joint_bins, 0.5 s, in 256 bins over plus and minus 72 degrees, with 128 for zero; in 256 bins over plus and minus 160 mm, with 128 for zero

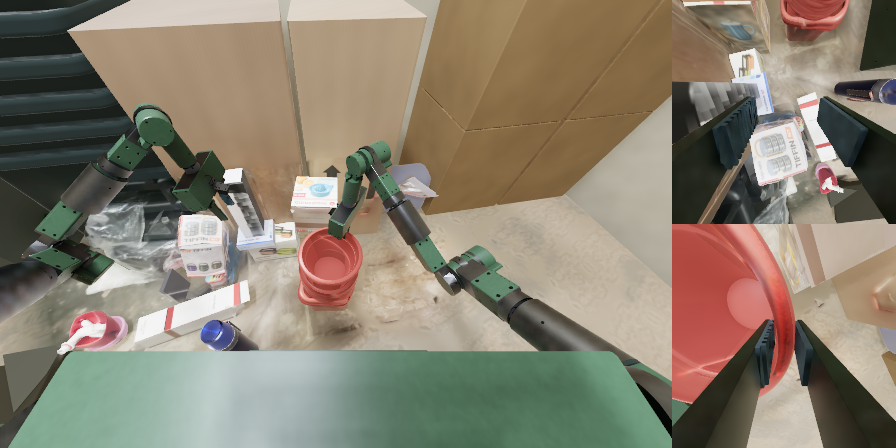R joints 148 -103 -120 -64 22 114 -24, 579 -21 369, 7 7 -99, 89 -46 3, 18. L joints -138 -62 132 -104 -61 111 38, 595 334 465, 1 -15 -99, -100 2 -1, 54. Torso joints 235. Base. Camera 139 1 972, 62 1 -79, 0 -100 -1

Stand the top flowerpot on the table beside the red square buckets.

143 125 138 124 131 147 135 0 128 128 128 128 128 128 128 159 128 128 128 128
